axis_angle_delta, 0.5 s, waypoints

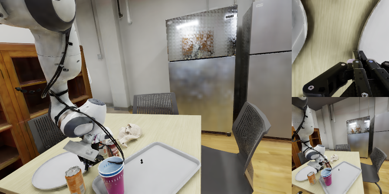R 452 144 23, -3 34 -94, -10 93 35, 4. Camera -20 -358 490, 91 33 -25, 31 -94 -11

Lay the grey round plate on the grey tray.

position: 0.0 -0.9 14.1; rotation: -0.51 0.83 -0.24 0.4; gripper: 0.0
